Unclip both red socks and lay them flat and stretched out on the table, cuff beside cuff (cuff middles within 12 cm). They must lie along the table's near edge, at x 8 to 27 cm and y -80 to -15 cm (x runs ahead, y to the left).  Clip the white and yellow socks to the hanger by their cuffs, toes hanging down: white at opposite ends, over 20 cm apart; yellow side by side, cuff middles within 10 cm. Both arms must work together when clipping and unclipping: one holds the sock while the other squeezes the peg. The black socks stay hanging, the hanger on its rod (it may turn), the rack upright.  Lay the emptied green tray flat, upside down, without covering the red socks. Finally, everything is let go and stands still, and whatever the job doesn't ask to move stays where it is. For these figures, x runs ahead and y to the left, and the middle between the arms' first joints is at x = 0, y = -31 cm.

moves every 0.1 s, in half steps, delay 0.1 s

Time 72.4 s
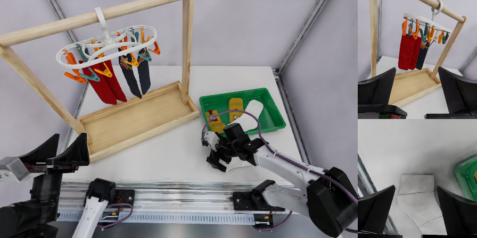C559 R535709328445581520533499594086 L422613311502467594595470487087

R510516499499502493500
R509514498498502494500
R507508499
R504504499
hold
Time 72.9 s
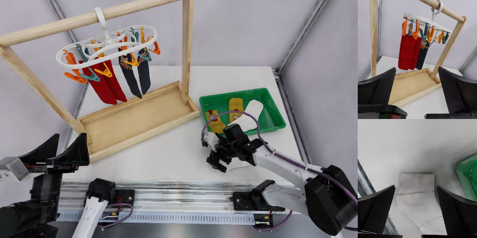C559 R536710328447583519534499594086 L422613311502467594595470487087

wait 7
R500506500
R500510500
R500514500
R498516501
R495514504
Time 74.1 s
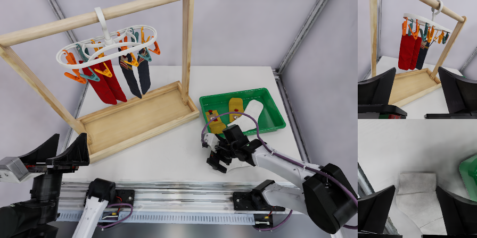C559 R537713327448584518534500594086 L422613311502467594595470487087

R495514507
R495508507
R497504505
R501506502
R503506500
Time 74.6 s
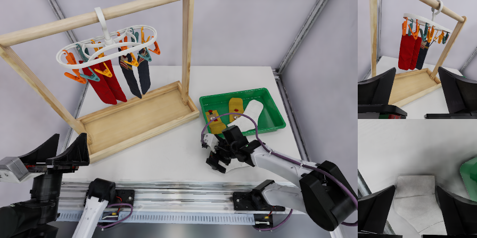C559 R536714328447583519534500594086 L422613311502467594595470487087

R503506500
R502506499
R502506499
R502506499
R503506497
